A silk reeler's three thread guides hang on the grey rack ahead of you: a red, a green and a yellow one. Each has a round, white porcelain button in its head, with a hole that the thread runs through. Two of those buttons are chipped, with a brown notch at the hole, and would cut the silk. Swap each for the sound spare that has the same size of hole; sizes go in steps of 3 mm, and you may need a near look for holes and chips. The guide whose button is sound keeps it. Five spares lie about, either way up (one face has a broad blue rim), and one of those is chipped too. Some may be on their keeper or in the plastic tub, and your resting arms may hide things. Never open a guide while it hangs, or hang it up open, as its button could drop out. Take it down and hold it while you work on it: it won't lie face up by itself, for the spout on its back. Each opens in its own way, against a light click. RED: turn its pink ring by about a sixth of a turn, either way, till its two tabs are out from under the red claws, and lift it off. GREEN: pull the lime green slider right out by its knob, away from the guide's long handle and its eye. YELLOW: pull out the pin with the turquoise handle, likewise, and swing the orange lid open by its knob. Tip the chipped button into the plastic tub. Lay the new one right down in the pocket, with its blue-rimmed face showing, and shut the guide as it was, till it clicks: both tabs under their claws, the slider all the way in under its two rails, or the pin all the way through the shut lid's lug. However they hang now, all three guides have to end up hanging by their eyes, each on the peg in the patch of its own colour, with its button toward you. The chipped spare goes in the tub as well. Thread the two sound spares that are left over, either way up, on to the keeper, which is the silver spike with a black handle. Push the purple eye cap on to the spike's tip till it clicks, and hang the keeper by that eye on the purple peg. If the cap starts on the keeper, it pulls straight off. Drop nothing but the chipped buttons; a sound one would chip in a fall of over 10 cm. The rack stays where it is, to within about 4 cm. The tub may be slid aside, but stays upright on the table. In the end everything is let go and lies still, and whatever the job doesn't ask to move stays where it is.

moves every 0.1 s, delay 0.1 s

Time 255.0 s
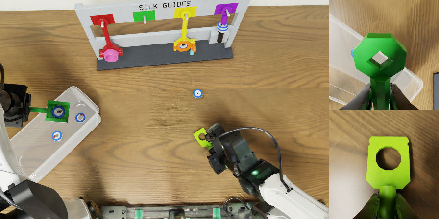C572 R536721293469583546584502555015 L398677314486595526509475596014

R504507497500501497490 L482481491515500531490
R502504498 L499478486516499534490
R502502499 L507480483517497535490
L508484483517495535490
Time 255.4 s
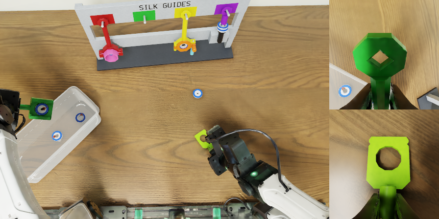C572 R537723292471584546584500554015 L397668313455573552525455586014

L507490479516493534490
L507492478515491535490
L507495477515490535490
L506497475514489534490
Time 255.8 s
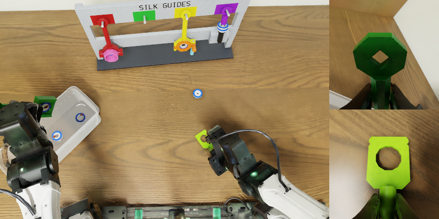C572 R537723292471584546584499554015 L403664311436538567542444572014

L504503475510488530490
L502506477506488526490
L499508483500490519490
L498511488495491513490
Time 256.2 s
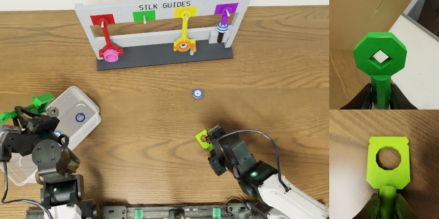C572 R537723292471584546584499554015 L407661305426496567557444560013

L497508493495493508490
L497506497495495504490
L497508499494496502490
L498507501495497501490
